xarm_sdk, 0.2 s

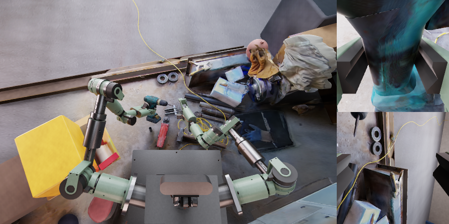R 436 -19 488, 79 26 -56, 55 11 83, 71. L 523 174 222, 46 -47 -75, -53 -83 18, 42. Camera 2 56 1491, 36 0 -93, 1 -100 1
right.set_servo_cartesian([435.8, -19.5, 488.4, 123.8, -3.4, 106.1])
right.set_gripper_position(805)
left.set_servo_cartesian([523.1, 174.5, 222.2, 166.3, -39.3, -24.1])
left.set_gripper_position(473)

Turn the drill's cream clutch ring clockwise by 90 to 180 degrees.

right.set_servo_cartesian([436.6, -41.8, 507.1, 123.6, -3.4, 106.1])
right.set_gripper_position(811)
left.set_servo_cartesian([523.1, 174.4, 222.2, 166.3, -39.3, -24.1])
left.set_gripper_position(0)
